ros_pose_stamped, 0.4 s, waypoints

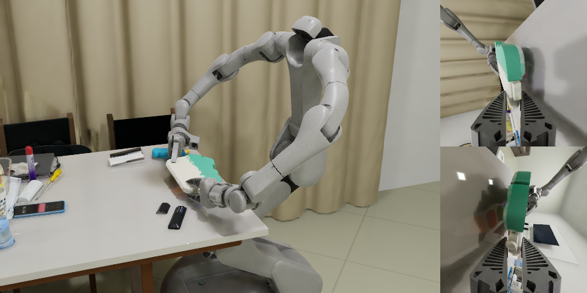R 489 -149 61, 36 90 -23, -1 26 97, 38. L 485 66 50, 26 -93 -24, 4 26 -96, 39. Camera 969 1680 827, -33 -88 -34, -94 35 0
right_pose: {position: {x: 0.4887, y: -0.1494, z: 0.0608}, orientation: {x: 0.107, y: 0.778, z: 0.600, w: 0.151}}
right_gripper: {position: 0.0376}
left_pose: {position: {x: 0.4848, y: 0.0662, z: 0.0499}, orientation: {x: -0.065, y: 0.786, z: -0.604, w: 0.115}}
left_gripper: {position: 0.0394}

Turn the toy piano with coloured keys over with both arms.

right_pose: {position: {x: 0.4835, y: -0.1497, z: 0.0442}, orientation: {x: 0.135, y: 0.828, z: 0.532, w: 0.113}}
right_gripper: {position: 0.0604}
left_pose: {position: {x: 0.4839, y: 0.0656, z: 0.0417}, orientation: {x: -0.089, y: 0.835, z: -0.536, w: 0.088}}
left_gripper: {position: 0.0598}
